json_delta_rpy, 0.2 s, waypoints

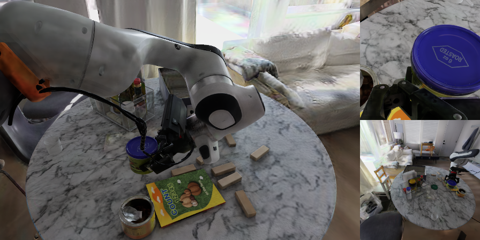R 560 -161 101, -43 70 -58, 85 53 1, 85. Camera 226 -515 573, 67 46 -58, 58 -82 1

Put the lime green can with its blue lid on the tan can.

{"arm": {"position": {"x": -0.4, "y": -4.8, "z": 3.8}, "rotation": {"roll": -0.3, "pitch": 0.4, "yaw": -0.4}, "grip": 0.49}}
